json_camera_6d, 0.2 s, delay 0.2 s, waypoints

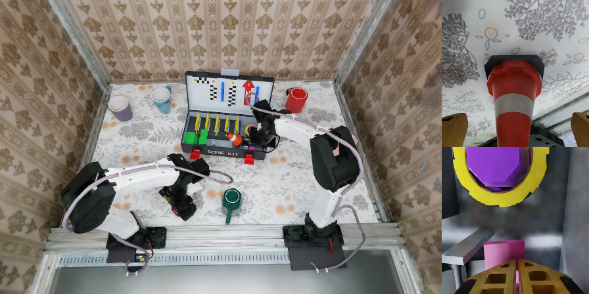R 143 -9 992, -16 31 94, 98 18 10, 0. L -156 212 867, -17 63 75, 70 61 -36, 77. Camera 901, -1 -51 -86
{"right": {"position": [0.143, -0.009, 0.992], "rotation": [0.141, -0.933, 0.330, 0.978, 0.184, 0.102], "gripper": 0.000}, "left": {"position": [-0.156, 0.212, 0.867], "rotation": [0.694, -0.468, 0.547, 0.700, 0.615, -0.363], "gripper": 0.077}}

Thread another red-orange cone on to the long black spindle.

{"right": {"position": [0.140, -0.008, 0.997], "rotation": [0.133, -0.936, 0.325, 0.977, 0.178, 0.114], "gripper": 0.001}, "left": {"position": [-0.151, 0.217, 0.888], "rotation": [0.700, -0.482, 0.527, 0.700, 0.610, -0.372], "gripper": 0.078}}
